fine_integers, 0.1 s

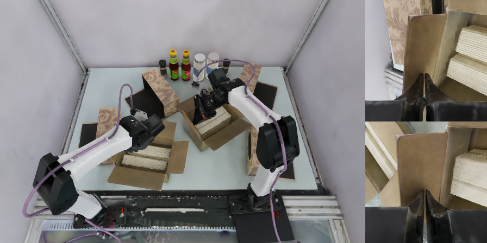R 313 -94 166, 7 68 -73, 41 -69 -60, 0. L 234 204 167, 50 49 -72, -7 -80 -59, 0. Camera -139 -14 951, 50 -3 -86, -8 -100 -1
31282,-9366,16591,-23649,-4753,-2838,0,23445,20433,16704,-24499,3036,-6249,0

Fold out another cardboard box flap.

30245,-6812,17256,-24684,-2158,-3339,4000,24474,23724,17623,-23695,3360,-6587,0
